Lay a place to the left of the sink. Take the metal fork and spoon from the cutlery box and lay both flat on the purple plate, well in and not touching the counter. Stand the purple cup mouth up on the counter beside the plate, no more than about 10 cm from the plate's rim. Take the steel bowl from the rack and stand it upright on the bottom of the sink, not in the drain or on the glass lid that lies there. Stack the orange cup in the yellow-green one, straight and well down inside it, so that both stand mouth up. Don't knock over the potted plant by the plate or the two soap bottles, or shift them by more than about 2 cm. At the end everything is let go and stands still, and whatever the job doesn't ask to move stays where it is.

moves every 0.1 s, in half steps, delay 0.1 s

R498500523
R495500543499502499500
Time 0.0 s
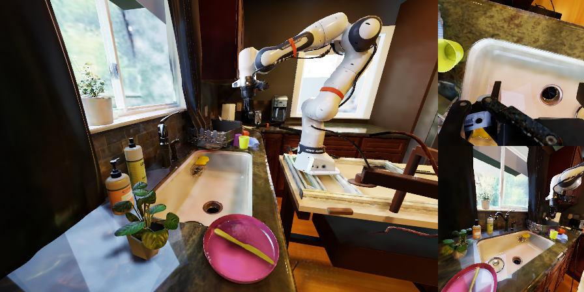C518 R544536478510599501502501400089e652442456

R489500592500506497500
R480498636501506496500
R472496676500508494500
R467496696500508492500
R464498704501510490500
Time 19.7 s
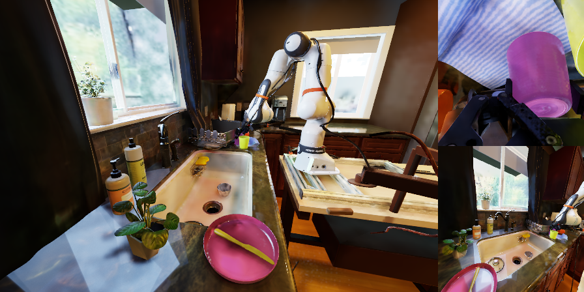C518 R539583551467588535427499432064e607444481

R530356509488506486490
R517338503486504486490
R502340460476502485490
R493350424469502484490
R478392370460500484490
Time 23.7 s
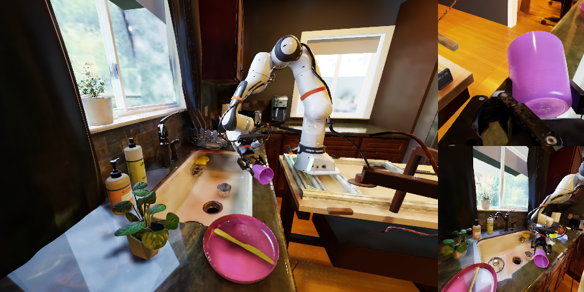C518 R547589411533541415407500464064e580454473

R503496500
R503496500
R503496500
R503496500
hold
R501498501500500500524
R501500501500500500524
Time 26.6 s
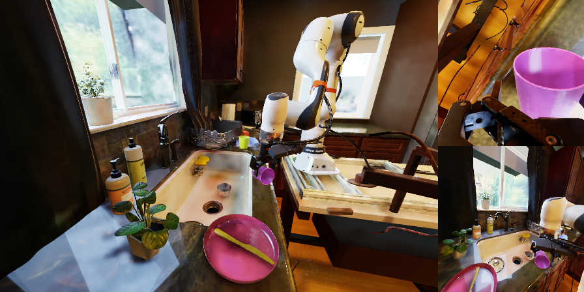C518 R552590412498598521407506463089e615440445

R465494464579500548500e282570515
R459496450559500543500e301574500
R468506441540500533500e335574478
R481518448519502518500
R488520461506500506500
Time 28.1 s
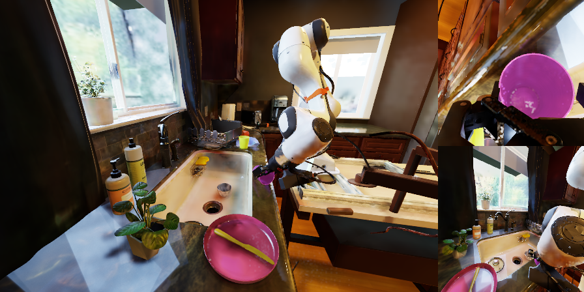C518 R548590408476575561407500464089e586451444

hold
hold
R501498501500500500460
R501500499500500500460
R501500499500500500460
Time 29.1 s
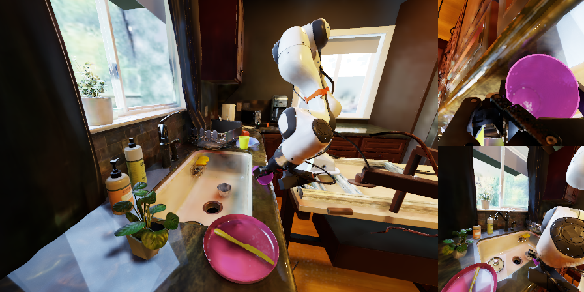C518 R548590408476575562407500464075e586451443

hold
hold
hold
hold
R504500501
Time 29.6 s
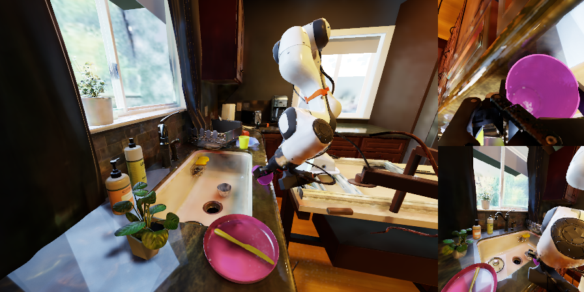C518 R548590408476574562407500464075e586451443

hold
hold
hold
hold
hold
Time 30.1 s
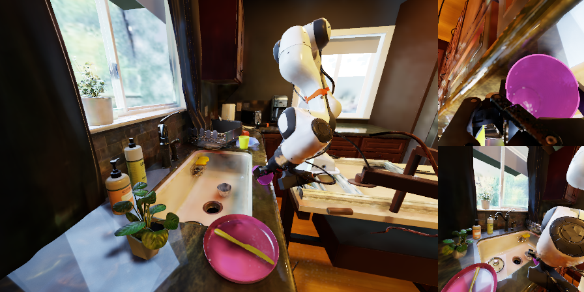C518 R548590408476575562406500465075e586451443

hold
hold
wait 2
R500476500
R500454500
R491410489497498497490
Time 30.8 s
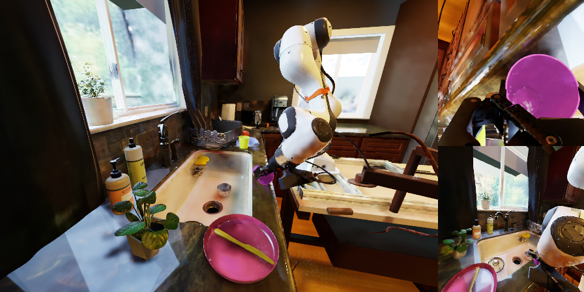C518 R549590408477575562406500465075e589449443

R480372481493496499490
R444372440477492492490e634448505
R413384405464488488490
R389412373453486480490
R380438357446488473490
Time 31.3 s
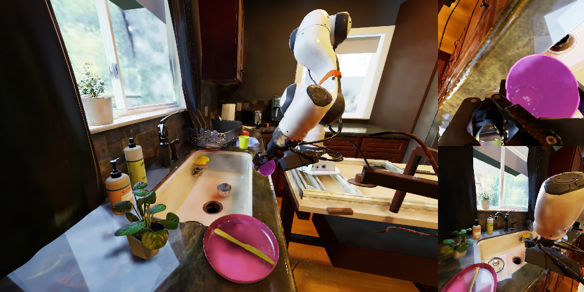C518 R544573397481585550408502462075e603443444

R378462347441490466490
R380478340440492462490
R391492325440494459490
R400502315438496457490
R411508306438498457490
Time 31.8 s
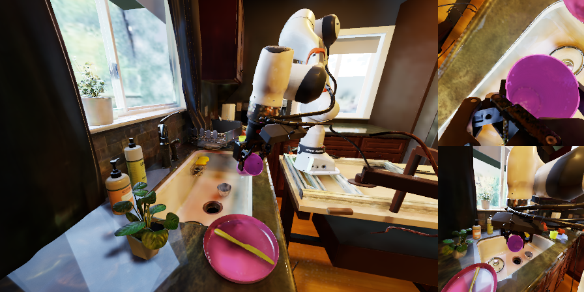C518 R524562369492599515411499454075e594447446

R420512301438502457490e336622483
R432516293438504460490e354630465
R441518290441508463490
R449524290446510467490
R454526292447512468490
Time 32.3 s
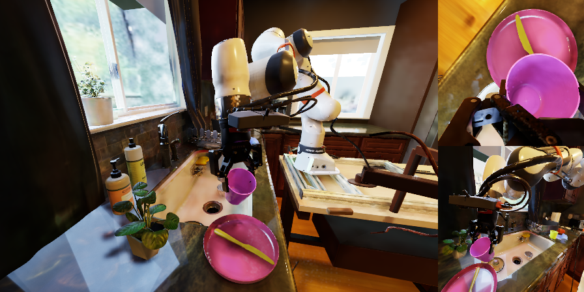C518 R512560333510596475411497454075e571463443

R454530292447512468490
R451532294447512468490
R453550313451512470490
R453566333454512470490
R461584388470510474490e479654416
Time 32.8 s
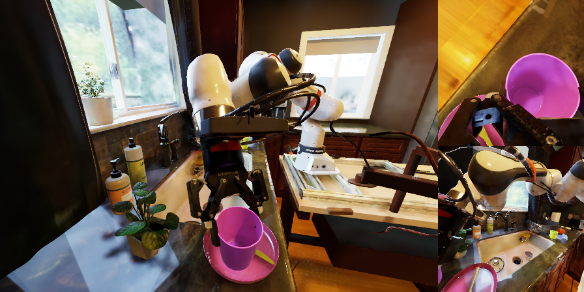C518 R507560296519581444409494460075e559485431

R465594436481508479490e488624438
R470578474491506486490
R474554495498504490490
R480536503501504493490
R485528505504504493490
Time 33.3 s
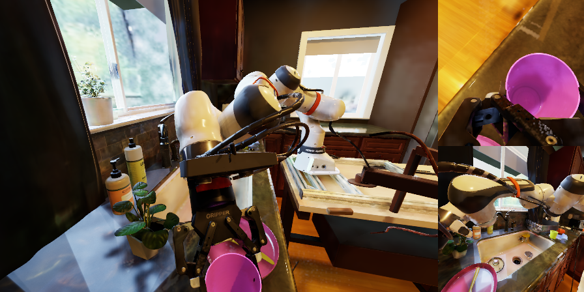C518 R504569284523572434407495462075e557500422

R489530506504502493490
R493532507505502491490
R495534509505502491490
R497528509504500493490
R499516507503500494490
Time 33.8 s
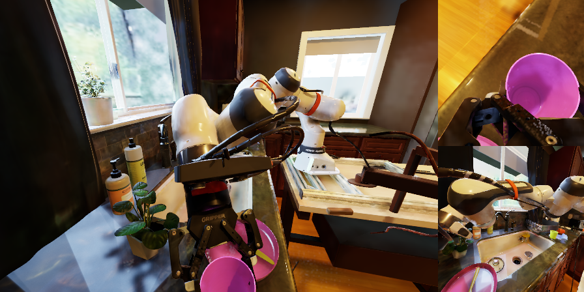C518 R503571284523572434407497463075e557502421

R500504503
R501494501
R503492500
R503494500
R504496501
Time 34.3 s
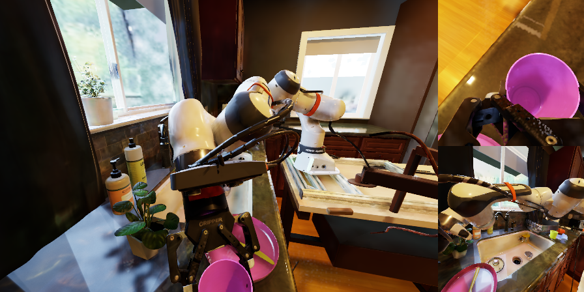C518 R502573284525572435407499463075e557504420

R503498503
R503498503
R503498503
R503498503
R503498503
R504514504502500507490
R504532504503500514490
R503546506503500517490
R499556507505500521490
R495554509503500520490
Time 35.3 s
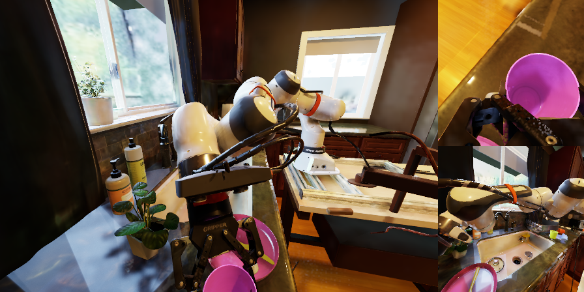C518 R504576284524573435407498463075e557505420

R493546507502500516490
R492530503500500514490
R490520502500500511490
R489514500500498511490
R489512500500498511490
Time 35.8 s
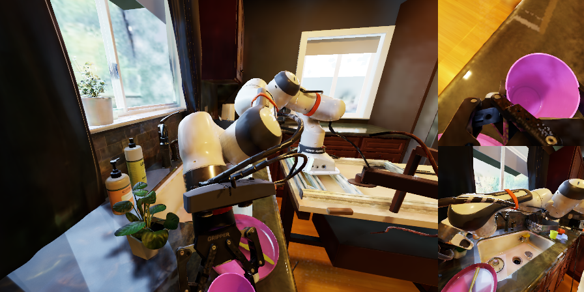C518 R504581285522574436407496464075e557505421

R490512499500498511490
R490512499500498511490
R491510497499500510490
R496508499499500507490
R499504499
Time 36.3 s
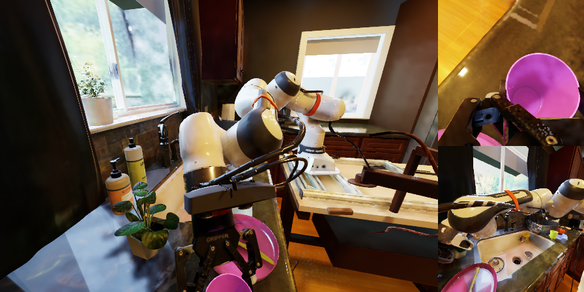C518 R503582285519575437407493464075e557505420

hold
hold
hold
R500498500500500500514
R501500501500500500513
